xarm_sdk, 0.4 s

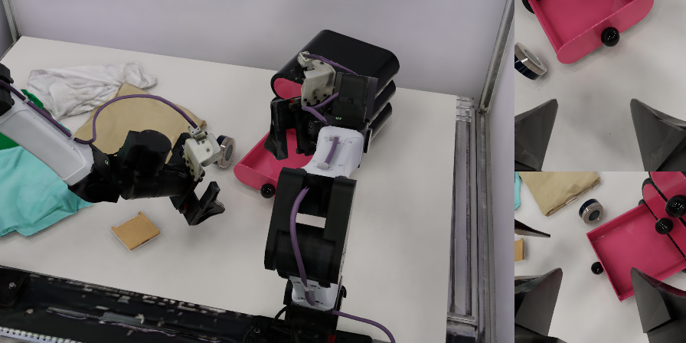R 306 -209 191, 61 66 -43, 67 -72 -15, 84. L 252 -72 79, 64 -65 -41, -76 -62 -20, 84. Camera -659 -363 1048, 70 15 -70, 21 -98 0
right.set_servo_cartesian([305.9, -209.4, 190.8, -160.1, -63.0, 25.2])
right.set_gripper_position(847)
left.set_servo_cartesian([252.2, -72.2, 79.4, -154.5, -62.7, -73.5])
left.set_gripper_position(850)

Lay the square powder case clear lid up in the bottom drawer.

right.set_servo_cartesian([309.5, -189.2, 235.4, -168.6, -74.5, 39.1])
left.set_servo_cartesian([207.6, -11.7, 77.1, -163.6, -43.7, -101.4])
